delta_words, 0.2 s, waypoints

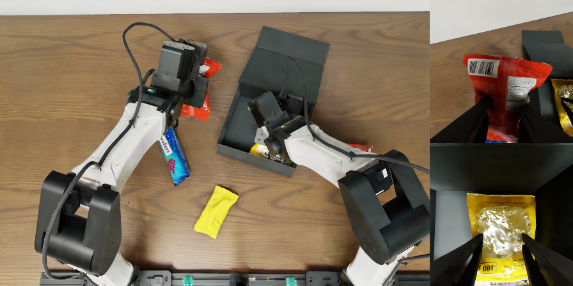R 140 867 337, 13 89 44, 95 1 -31, 57. L -68 749 422, 20 75 63, 95 0 -30, 31. Camera 899, -2 94 34, 100 2 0

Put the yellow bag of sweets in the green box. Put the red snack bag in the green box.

R right 6 up 33 near 3 cw 1 tipright 1 open 1 L right 0 close 7
